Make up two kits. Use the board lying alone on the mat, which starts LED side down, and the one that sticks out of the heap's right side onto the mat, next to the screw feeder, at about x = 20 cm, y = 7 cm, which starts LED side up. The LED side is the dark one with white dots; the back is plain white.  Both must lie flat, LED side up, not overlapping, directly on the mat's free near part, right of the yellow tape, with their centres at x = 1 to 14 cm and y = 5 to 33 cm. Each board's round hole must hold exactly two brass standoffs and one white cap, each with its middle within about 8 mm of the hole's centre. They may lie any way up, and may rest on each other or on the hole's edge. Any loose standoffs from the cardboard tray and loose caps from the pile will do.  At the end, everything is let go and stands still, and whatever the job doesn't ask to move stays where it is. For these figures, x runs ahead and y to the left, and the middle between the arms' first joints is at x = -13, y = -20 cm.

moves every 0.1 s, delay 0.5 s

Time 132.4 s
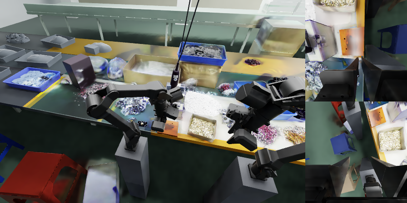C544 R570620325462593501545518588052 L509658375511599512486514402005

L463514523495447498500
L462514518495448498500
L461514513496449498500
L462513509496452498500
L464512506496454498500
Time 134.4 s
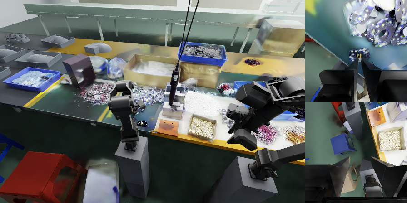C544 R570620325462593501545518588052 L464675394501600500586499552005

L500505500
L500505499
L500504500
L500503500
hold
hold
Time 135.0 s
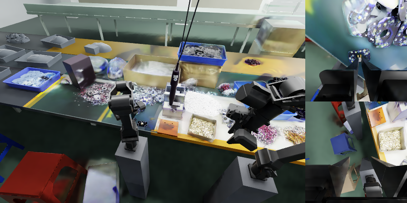C544 R570620325462593501545518588052 L464677394501600500586499552005

hold
hold
L500500500500500500514
L500500500500500500510
L500500500500500500506
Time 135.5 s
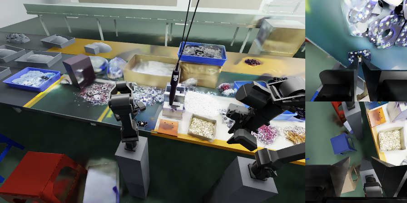C544 R570620325462593501545518588052 L464678394501600500586499552005

L500500500500500500495
L500500500500500500506
hold
hold
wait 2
L500494500
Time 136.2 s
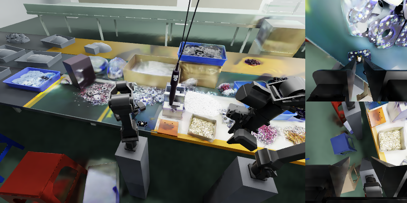C544 R570620325462593501545518588052 L464678394501600500586499552013

L500488500
L500484502
L500489500
L500495501
hold
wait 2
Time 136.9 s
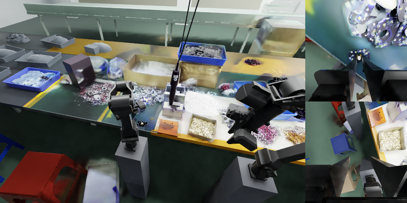C544 R570620325462593501545518588052 L464674394501600500586500552013

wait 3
L504496497500500500537
L507493494500500500537
L510491493500500500523
L510491493
L510490494
L509491493
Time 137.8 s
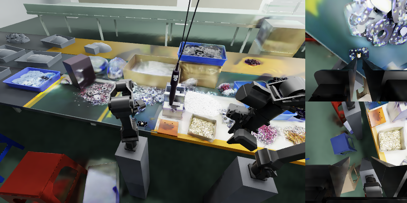C544 R570620325462593501545518588052 L465673395501600501586499552027

L507494495
L507493495
L509492494
L510491494
L510491493
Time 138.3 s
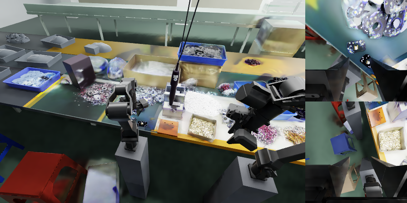C544 R570620325462593501545518588052 L470668391500600500586500552050

L509491493
L510491492
L507494495
L503497498
hold
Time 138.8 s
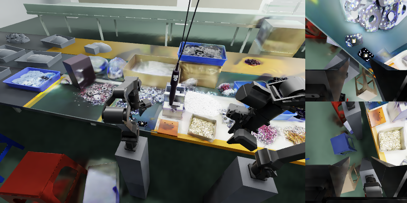C544 R570620325462593501545518588052 L474664388500600500586500552050

hold
hold
hold
hold
hold
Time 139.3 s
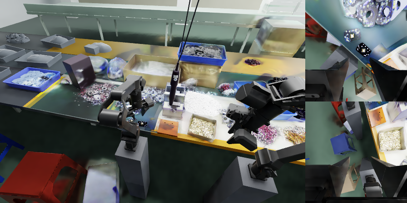C544 R570620325462593501545518588052 L477661386500600500585500552050

hold
hold
hold
hold
hold
